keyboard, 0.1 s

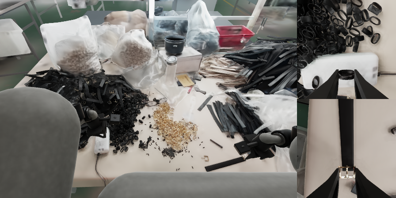R 438 640 276, -15 99 -5, -22 2 97, 22. L -207 616 366, 20 98 0, 11 -2 -99, 22. Base. Camera 690, 0 72 70, 100 -1 0

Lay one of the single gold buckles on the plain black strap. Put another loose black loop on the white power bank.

R> a6 f7 s2 j1 x11 L> f2 w4 x10
